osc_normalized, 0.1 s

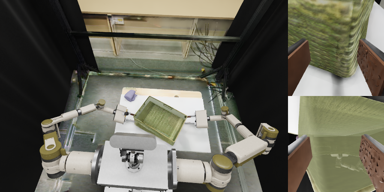R 449 -368 79, 5 91 -42, -100 5 0, 52. L 436 75 76, -6 -91 -42, -100 6 1, 51. Camera -102 -47 1304, 53 4 -85, 7 -100 0

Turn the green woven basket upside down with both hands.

[-0.006, -0.003, 0.069, -0.001, 0.047, -0.001, -0.13, -0.005, 0.001, 0.084, 0.002, 0.049, 0.000, -0.14]
